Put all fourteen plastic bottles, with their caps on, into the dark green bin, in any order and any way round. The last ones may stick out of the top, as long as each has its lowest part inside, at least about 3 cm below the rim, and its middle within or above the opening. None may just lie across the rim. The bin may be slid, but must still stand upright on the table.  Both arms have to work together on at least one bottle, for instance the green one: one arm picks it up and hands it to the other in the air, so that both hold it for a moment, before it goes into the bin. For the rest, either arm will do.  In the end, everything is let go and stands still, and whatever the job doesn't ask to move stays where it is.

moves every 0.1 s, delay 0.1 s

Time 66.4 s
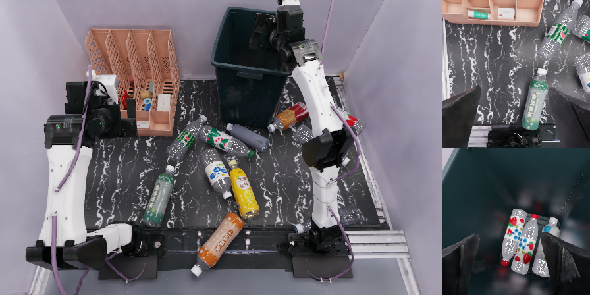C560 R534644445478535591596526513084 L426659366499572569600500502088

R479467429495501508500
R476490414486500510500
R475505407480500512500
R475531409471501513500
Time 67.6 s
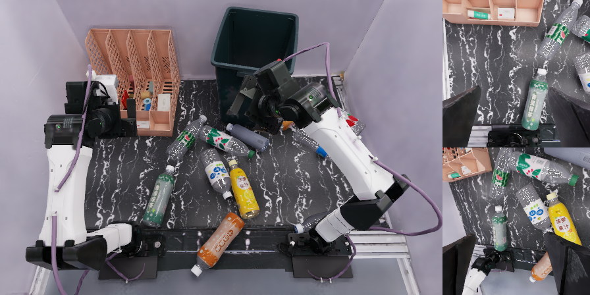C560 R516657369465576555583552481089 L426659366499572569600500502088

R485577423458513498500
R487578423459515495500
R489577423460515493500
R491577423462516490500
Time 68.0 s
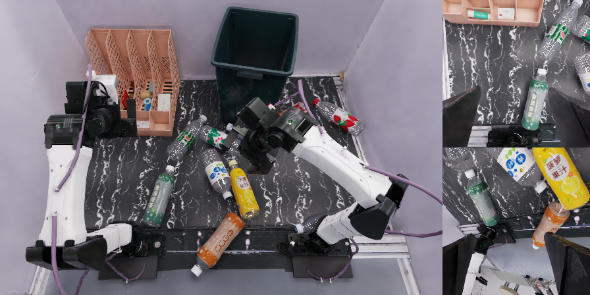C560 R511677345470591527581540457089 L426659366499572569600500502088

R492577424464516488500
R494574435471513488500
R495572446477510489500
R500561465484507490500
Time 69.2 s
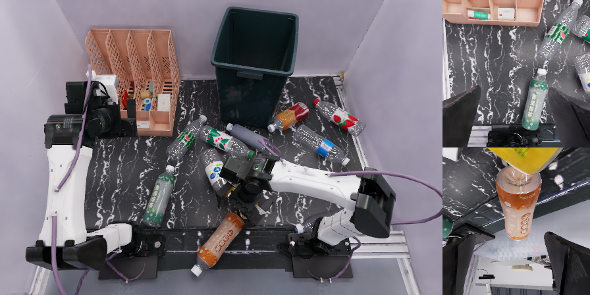C560 R510709317484599494576508436089 L426659366499572569600500502088

R506511494497500495500
R504504496498500497500
R503500498
R502499499
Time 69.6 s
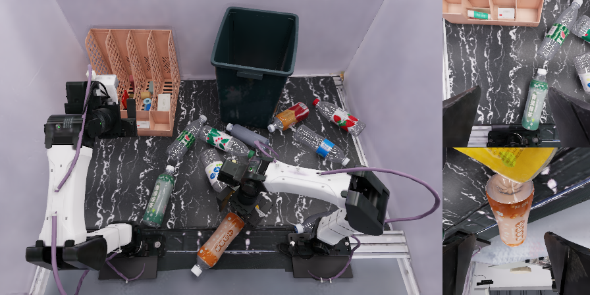C560 R511713315489599490577502436089 L426659366499572569600500502088

hold
hold
hold
hold
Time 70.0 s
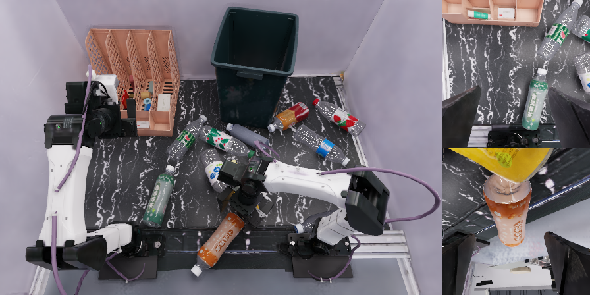C560 R512713315490599490577501436089 L426659366499572569600500502088

hold
R499499501
R499499501
R498511503
R498524504500498501500
R497541504
R497553502
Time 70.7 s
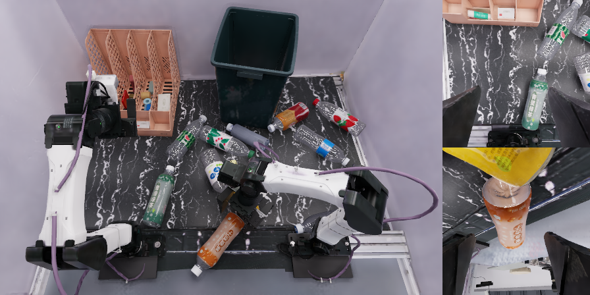C560 R512716315491599489577500436089 L426659366499572569600500502088

R494547502501497503500
R490537503503497505500
R487519504503497506500
R489509504503498506500
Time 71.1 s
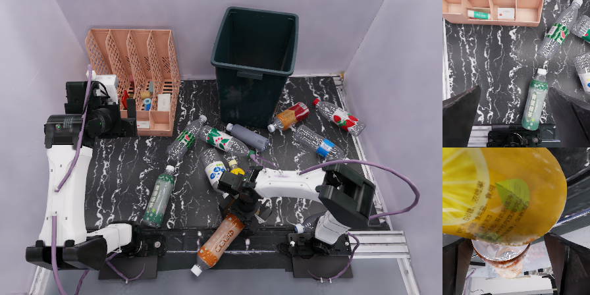C560 R513730315494599487577497436089 L426659366499572569600500502088

R492504503502498504500
R496503502502498503500
R498503501501498502500
R499503500
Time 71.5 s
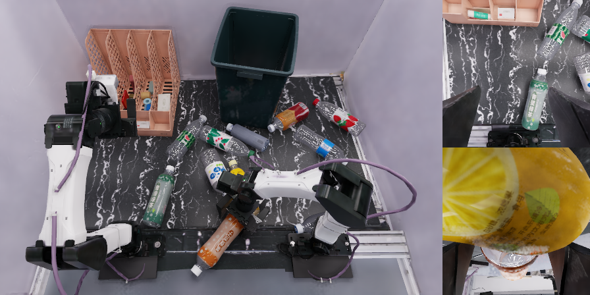C560 R511731316491599489577500436089 L426659366499572569600500502088

R500503500
R501502499
R501501500501499500460
R500500500500499500460
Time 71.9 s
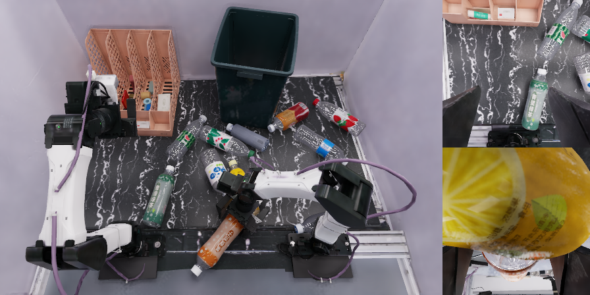C560 R511732316490599489577501437084 L426659366499572569600500502088

R500500500500499500460
R501500500500500500460
R501500500500500500460
R501500500500500500460
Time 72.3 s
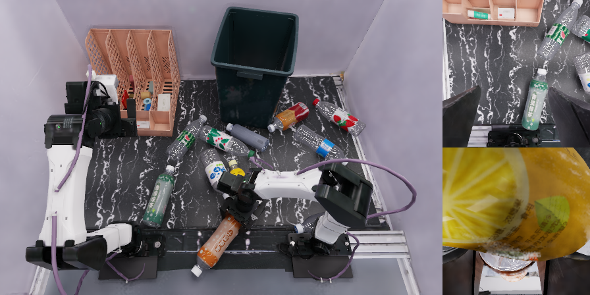C560 R510732316490599489578502437057 L426659366499572569600500502088

hold
R504493499499500498490
R507486497499500496490
R505466501499500498490
R501446505501500501490
R491422522507501509490
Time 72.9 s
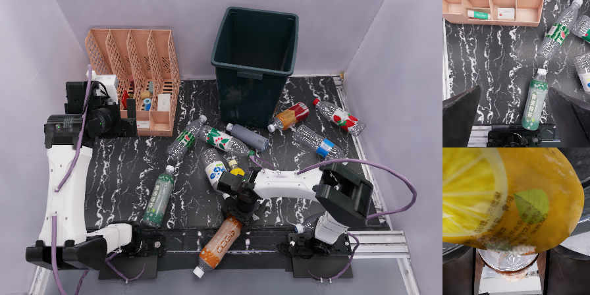C560 R512728315493599488579498438057 L426659366499572569600500502088

R487409534512503515490
R497408551517507515490
R507413561521510513490
R517420568524512509490
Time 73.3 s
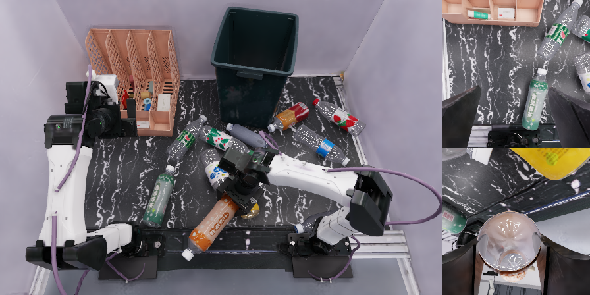C560 R506704326476597500575518436057 L426659366499572569600500502088

R521422572527514508490
R524422573529515508490
R525420575530516509490
R528418575531517508490
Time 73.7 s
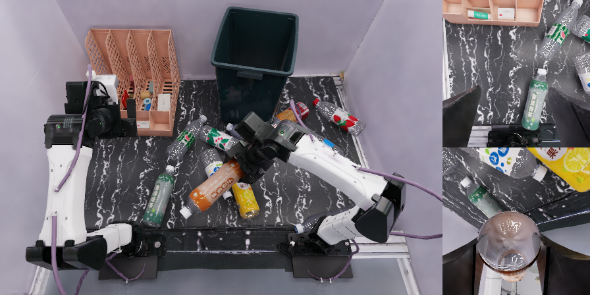C560 R510682347468591526562540433057 L426659366499572569600500502088

R530416575532518508490
R532415574533518507490
R533415575533519507490
R534413577534519506490
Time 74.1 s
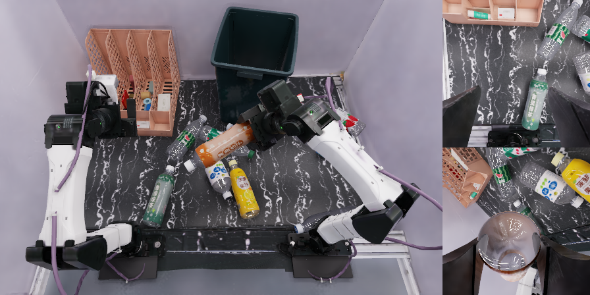C560 R519661368469578554546562437057 L426659366499572569600500502088

R534412578535520506490
R536411578536520505490
R538409576537520504490
R542406575538519502490
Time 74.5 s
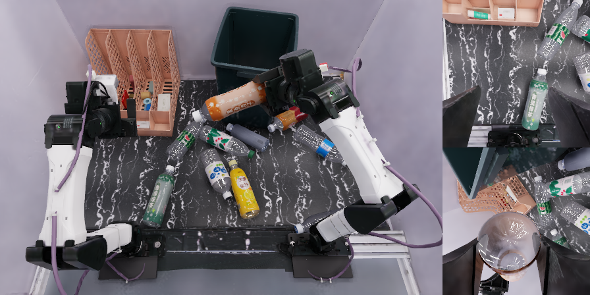C560 R528640389478559578533579449057 L426659366499572569600500502088

R544404575539519500490
R546410575539517493490
R548417575538517486490
R539445572530511472490
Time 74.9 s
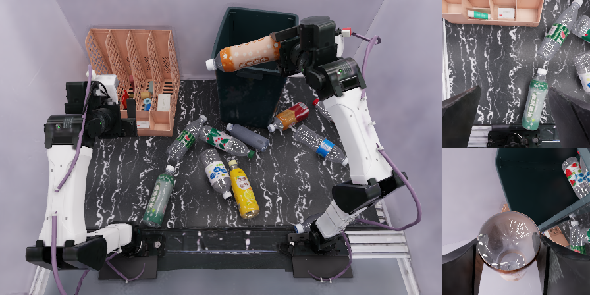C560 R540621412493534594528591469057 L426659366499572569600500502088

R531469569522506460490
R510499559513497454490
R493518552506491452490
R478533541501484455490
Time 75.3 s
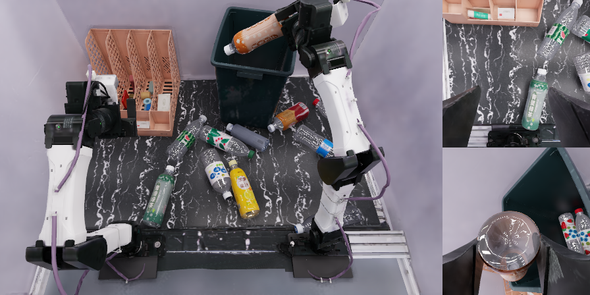C560 R546621434503522597558579480057 L426659366499572569600500502088

R467537535499479458490
R464545527496474463490
R462550521494471467490
R472555514491471471490
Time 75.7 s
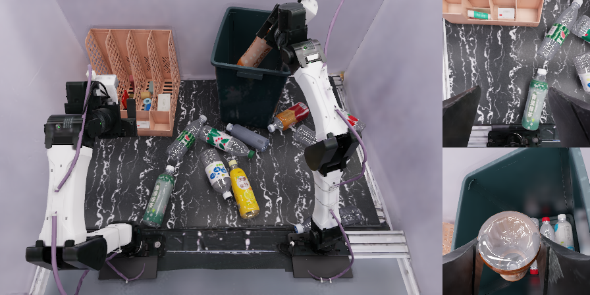C560 R536645447493534594589544491057 L426659366499572569600500502088

R481557511489473475490
R491552507489476480490
R497548505490478484490
R504533503493484489490
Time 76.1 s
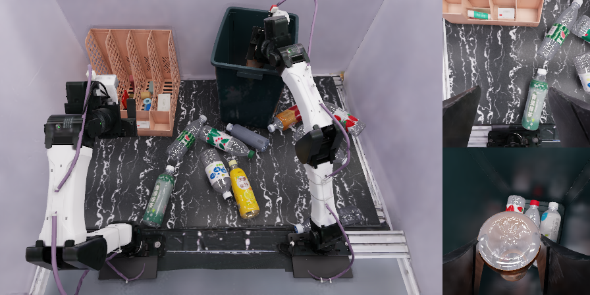C560 R531665449482551584597524506057 L426659366499572569600500502088

R509517505497490494490
R507503504500494498490
R503495504502497500490
R500489503503498501528
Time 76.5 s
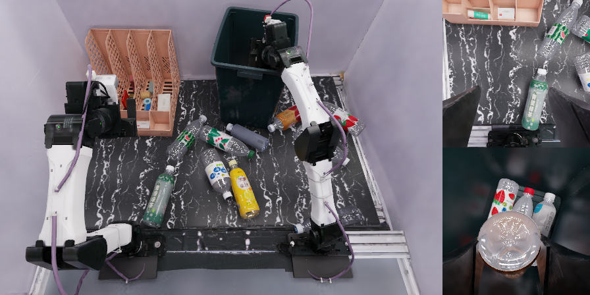C560 R533675449478559578598517515057 L426659366499572569600500502088

R500488503504499501528
R500488503504499502527
R500487505505499502500
R500487505505500502500
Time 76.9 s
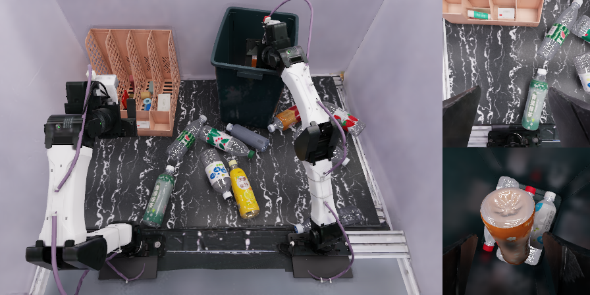C560 R533675449478560577597516516084 L426659366499572569600500502088

R501486505505500502500
R502487504504500501500
R502489503503500501500
R502490502
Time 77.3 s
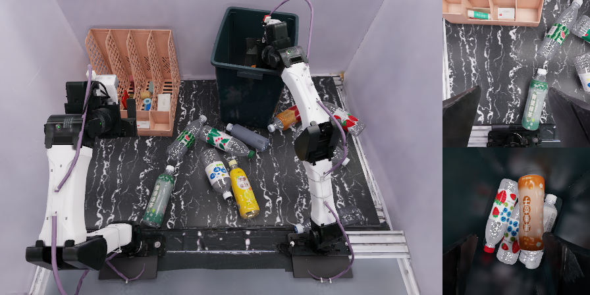C560 R533674449476558578597517517084 L426659366499572569600500502088

R501495501
hold
R499507499
R499507499
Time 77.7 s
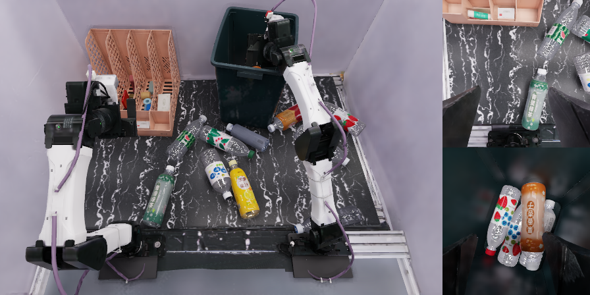C560 R533670450476555580597517517084 L426659366499572569600500502088

R499507499
R500506499
R499506499
R499506499
R499506499
R499504500
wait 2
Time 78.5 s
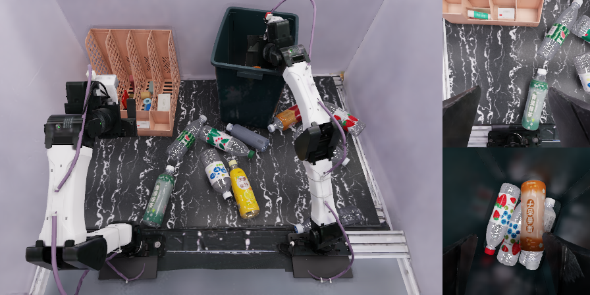C560 R533672450476557579597517517084 L426659366499572569600500502088

hold
R500496500
R499495500
R499496500
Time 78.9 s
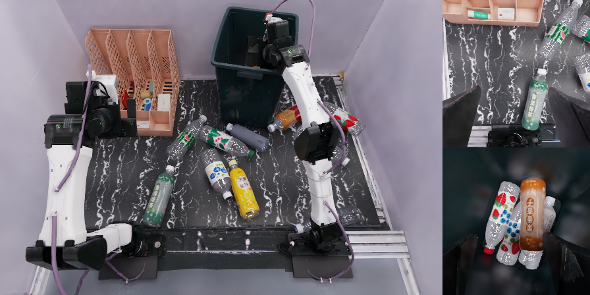C560 R533672450476557578597517517084 L426659366499572569600500502088

hold
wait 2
R500490503504501501500
R499480505508501502500
R498459506515502502500
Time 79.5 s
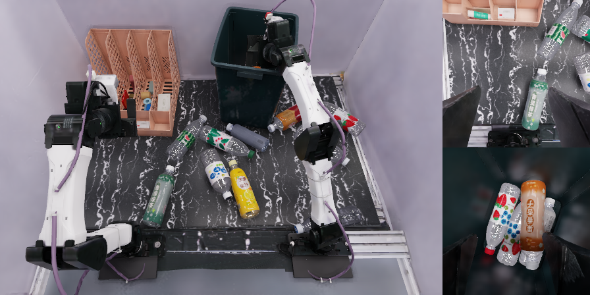C560 R533672450476556579597517517084 L426659366499572569600500502088

R498439506520502503500
R498415496525501501500
R498395486529500499500
R495387462528496492505
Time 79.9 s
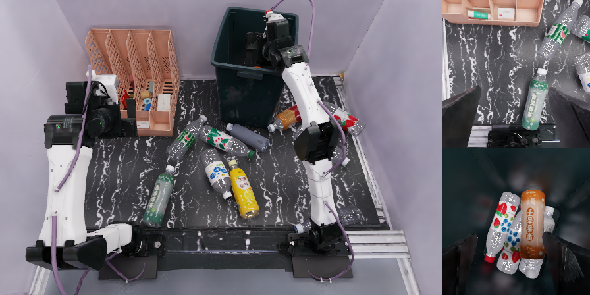C560 R532668453477550583597516518084 L426659366499572569600500502088

R493389443525493485505
R490416421517489475500
R490442409510486468500
R492484404500484460500
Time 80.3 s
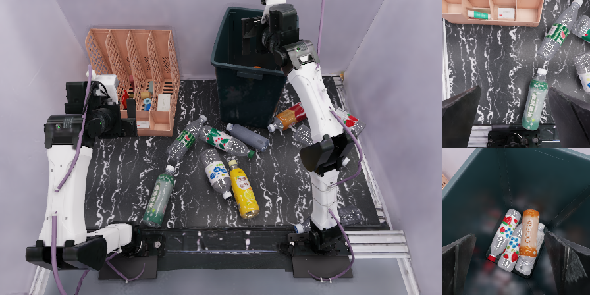C560 R527639437473534590596499530088 L426659366499572569600500502088

R494508406495482455500
R499530415493481451500
R502543420491479449500
R506550426491477448500
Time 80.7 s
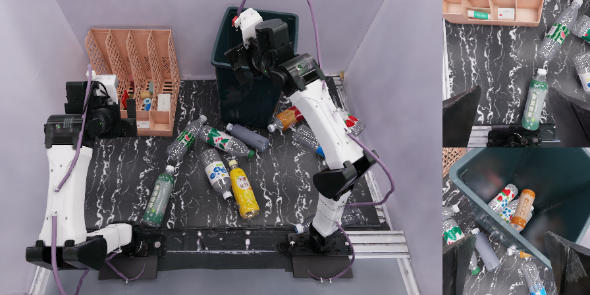C560 R521638408469547583579465550088 L426659366499572569600500502088

R509547430493474448500
R511545433494471450500
R512543435495469451500
R512541436496466452500
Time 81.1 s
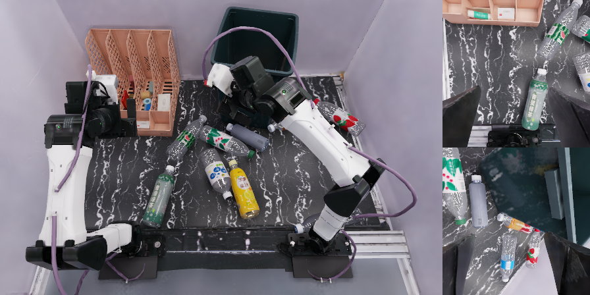C560 R518655387474568568536442573088 L426659366499572569600500502088

R512541438497464453500
R512541439497461454500
R513541442498460455500
R514539444498458456500
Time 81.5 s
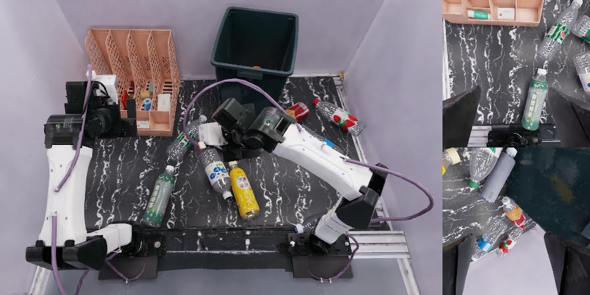C560 R516669367482582555479442579088 L426659366499572569600500502088

R515539445499457457500
R515539447499455459500
R516539448499454460500
R517539450500452461500
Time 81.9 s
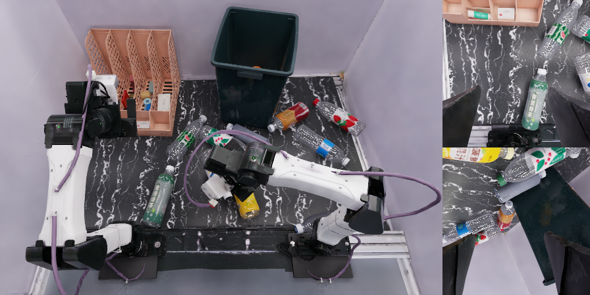C560 R516685346494589545422467554088 L426659366499572569600500502088

R517539452500451462500
R517541453501450464500
R515542454501450467500
R515545463502455472500
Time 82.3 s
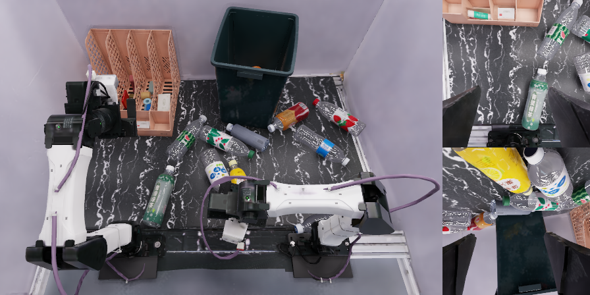C560 R517697331501591542401495514088 L426659366499572569600500502088

R513546472502461477500
R515538489502475484500
R515529500502487489500
R512516505502495494500
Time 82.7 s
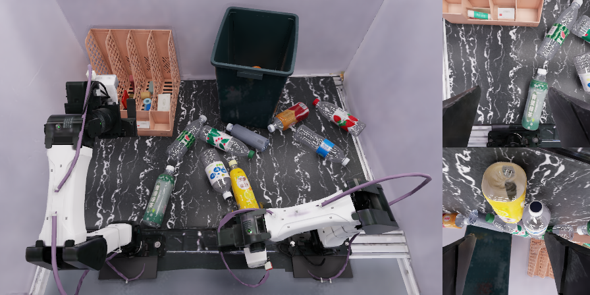C560 R521711321505590543404517477088 L426659366499572569600500502088

R510507506503498496500
R510503506503499496500
R511502506503500495500
R513502506503500495500
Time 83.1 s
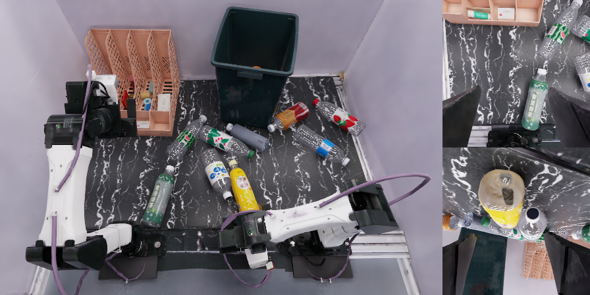C560 R520713320503590543405516473088 L426659366499572569600500502088

R514502506503500495500
R513501506503500495500
R509499505502500496500
R506497503
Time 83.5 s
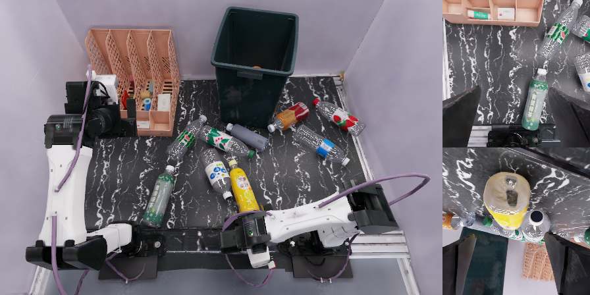C560 R522715321506589544406519473088 L426659366499572569600500502088

R504497502
R503498500
R501498500
hold
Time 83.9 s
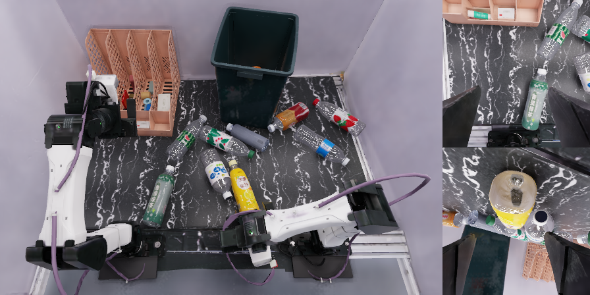C560 R523714322508589546406522474088 L426659366499572569600500502088

hold
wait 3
R499511504
R499523509500499501500
R500538514
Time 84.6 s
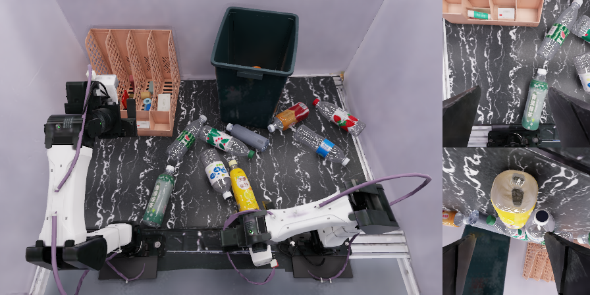C560 R524715323508589545406522474088 L426659366499572569600500502088

R499548516
R493544514500498503500
R489538511501498504500
R487523506501497505500
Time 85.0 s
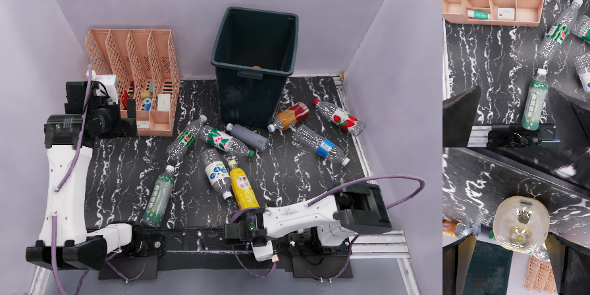C560 R527727327511589545407525475088 L426659366499572569600500502088

R487514503501498505500
R491507501500498503500
R494506501
R497506501
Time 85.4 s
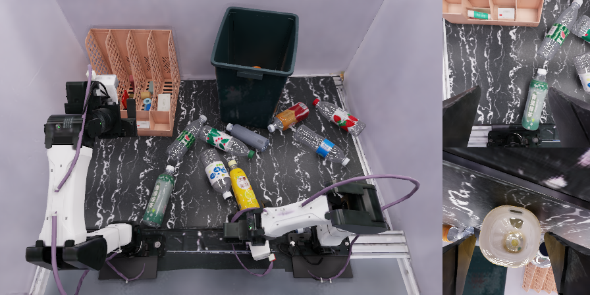C560 R525730328507589545406521473088 L426659366499572569600500502088

R498506501
R499505500
R500504500
R500502500500500500460
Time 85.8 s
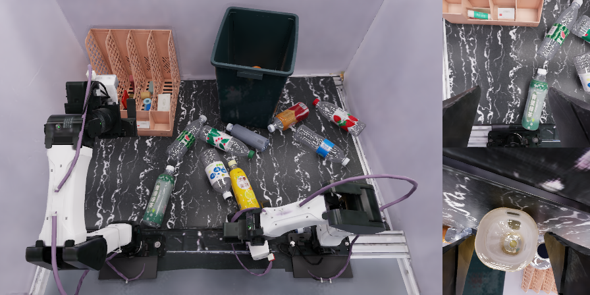C560 R524731329507589545406521472088 L426659366499572569600500502088

R501501500500500500460
R501500500500500500460
R501500500500500500460
R501500500500500500460
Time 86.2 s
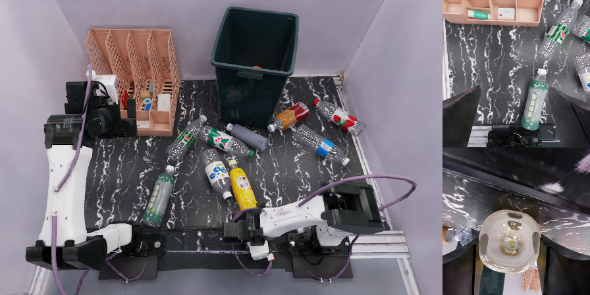C560 R524731329506589546406521472057 L426659366499572569600500502088

R501500500500500500460
R509493500500501498490
R518487500500503497490
R525468504500510503490
R530450508501517509490
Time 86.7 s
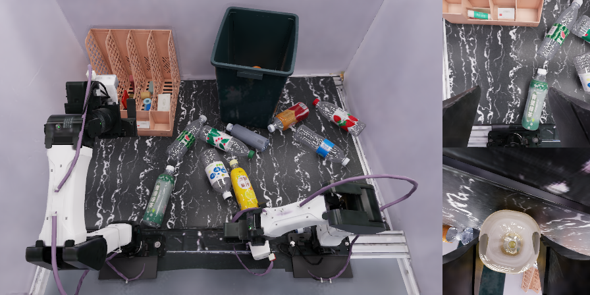C560 R525730329507589546406522473057 L426659366499572569600500502088

R522436516501530523490
R512429520500539532490
R501428524499545539490
R495430523498546542490
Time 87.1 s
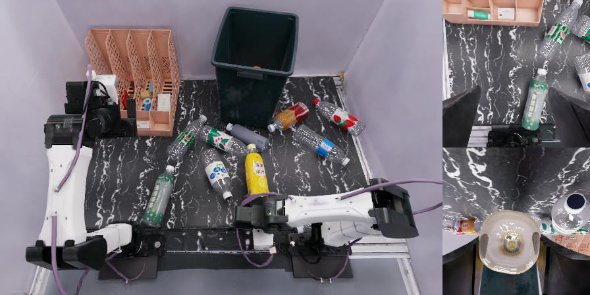C560 R530712335499589546400500498057 L426659366499572569600500502088

R493434522496545544490
R491435521495545546490
R489434521494544549490
R487432521494543551490
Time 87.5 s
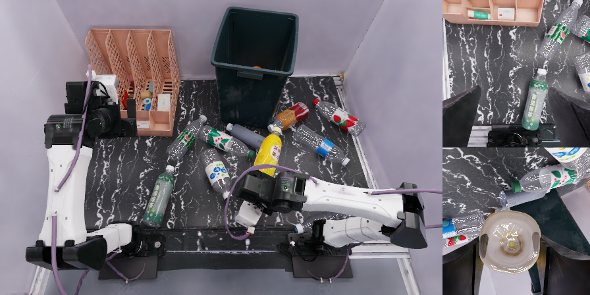C560 R529692344485585550416462539057 L426659366499572569600500502088

R485431521493540553490
R484429522493539555490
R483426523493537557490
R480422524494535560490
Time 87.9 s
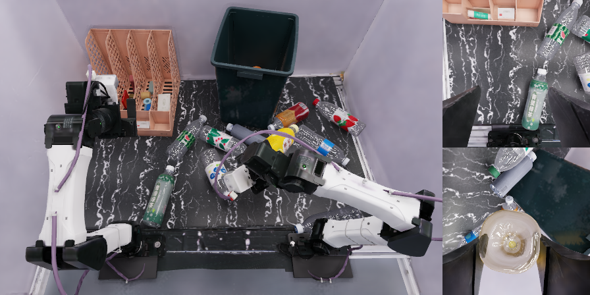C560 R528673352471577556461437567057 L426659366499572569600500502088

R478419525494532561490
R476417526494530562490
R476414528494527563490
R476411528495525564490
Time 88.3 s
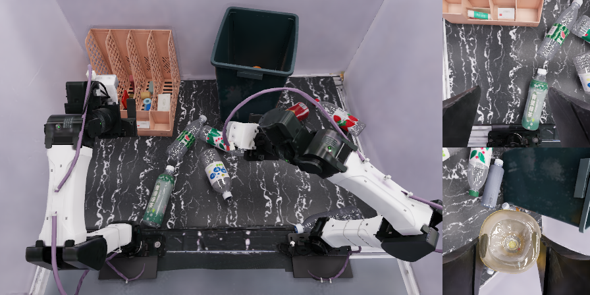C560 R527653360457561566519434573057 L426659366499572569600500502088

R478407529496521565490
R478403529497518566490
R480398530498514567490
R481395529500511567490
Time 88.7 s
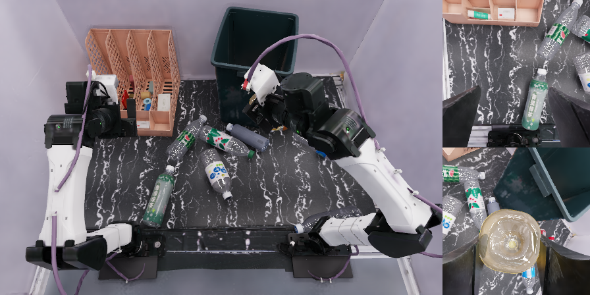C560 R525632371450541577566460564057 L426659366499572569600500502088

R484391533503507565490
R487389535507504563490
R493392547512502555490
R499398556516502548490
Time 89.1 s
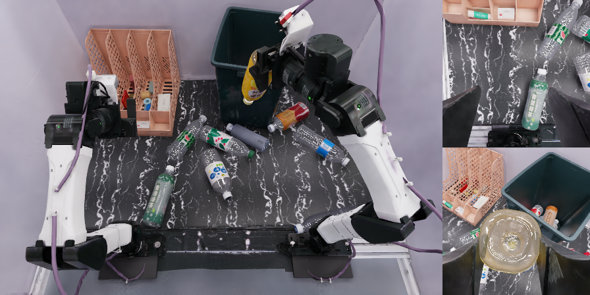C560 R524609384449514585586501551057 L426659366499572569600500502088

R504424570518502533490
R508448579517502520490
R504488577510500507490
R500514574504498499490
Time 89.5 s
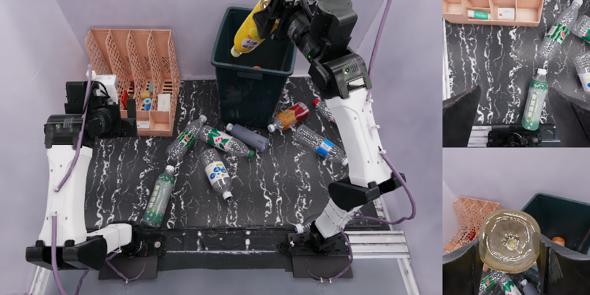C560 R528596410458494590588520542057 L426659366499572569600500502088

R493539560496494495490
R489548549493491493490
R487558538489489492490
R485564531487487492490
